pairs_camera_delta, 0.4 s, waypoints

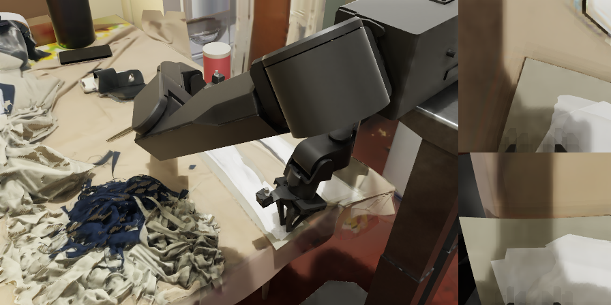R 123 152 945, -23 83 51, -48 -56 68, 18. L -70 -78 1209, 19 61 77, 73 44 -53, 19. Camera 735, 0 -77 -63

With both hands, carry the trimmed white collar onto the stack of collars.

R: position x=+1 y=+0 z=+2 rotation rx=+0.3 ry=+0.3 rz=+0.0 grip=+1 | L: position x=-5 y=+12 z=+7 rotation rx=-1.1 ry=-0.4 rz=+1.0 grip=-1
